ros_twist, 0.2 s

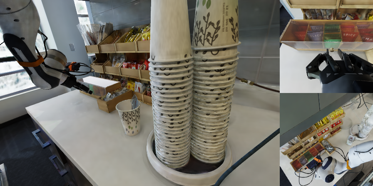R 564 283 50, 67 3 -74, 2 -100 -1, 44. Camera 209 -508 331, 66 65 -38, 66 -74 -11

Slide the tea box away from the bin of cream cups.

twist: {linear: {x: 0.004, y: 0.000, z: -0.002}, angular: {x: -0.01, y: 0.02, z: -0.02}}
gripper: {position: 0.045}
